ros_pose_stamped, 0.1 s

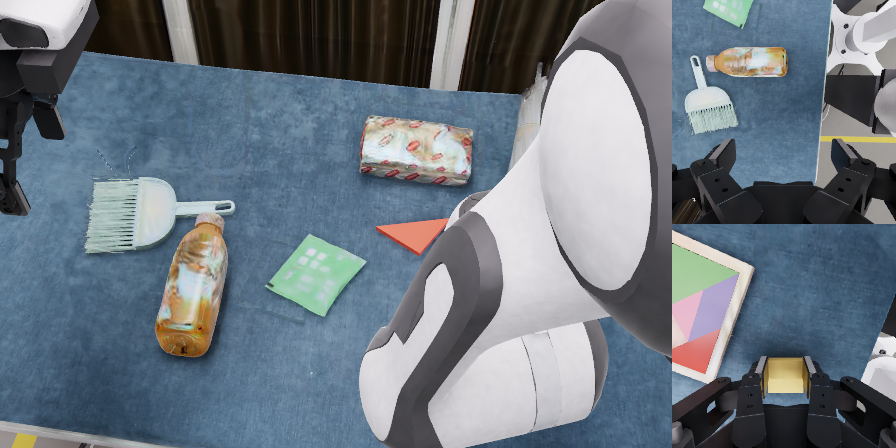R 287 -145 23, 0 0 -100, -97 -25 0, 30. L 321 254 296, -4 -2 -100, -100 -5 4, 85. Camera -90 -79 820, 60 10 -80, 16 -99 0
right_pose: {position: {x: 0.2873, y: -0.1451, z: 0.0231}, orientation: {x: -0.789, y: 0.614, z: 0.003, w: 0.001}}
right_gripper: {position: 0.0302}
left_pose: {position: {x: 0.3209, y: 0.2543, z: 0.2962}, orientation: {x: 0.723, y: -0.690, z: -0.007, w: 0.022}}
left_gripper: {position: 0.0850}

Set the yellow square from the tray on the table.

right_pose: {position: {x: 0.2861, y: -0.1456, z: 0.0216}, orientation: {x: -0.786, y: 0.619, z: 0.001, w: -0.001}}
right_gripper: {position: 0.0440}
